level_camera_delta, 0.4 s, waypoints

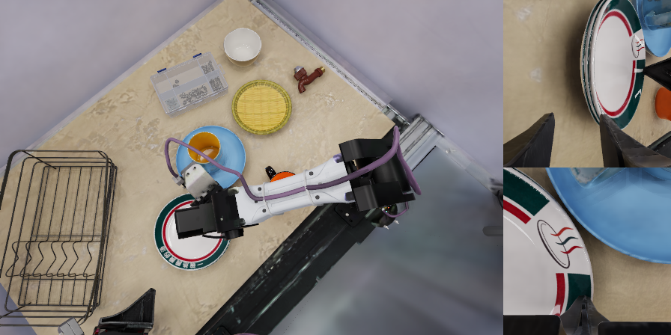R -86 722 70, -29 89 34, 73 -2 69, 0. L -242 662 -137, -11 49 87, 49 -73 47, 36. Camera 767, -1 97 24, 100 1 0

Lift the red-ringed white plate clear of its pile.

R491496501500500505500 L500500500500500500501
